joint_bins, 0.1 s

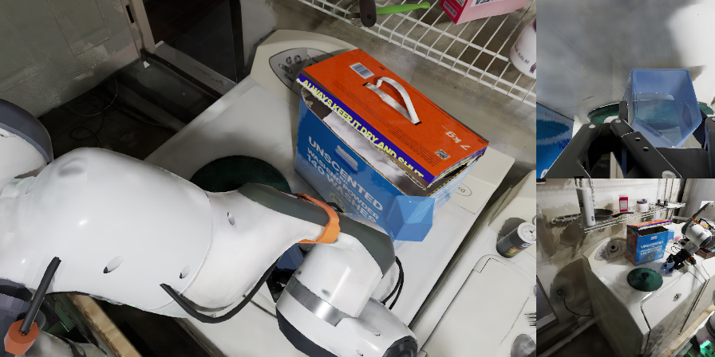R joints -24 13 -17 -131 50 111 -146, 433 -162 38, 23 70 -68, -95 31 0, 60. Camera 195 -335 801, 39 36 -85, 68 -73 0

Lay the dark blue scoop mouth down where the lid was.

129 125 128 127 126 130 130 55
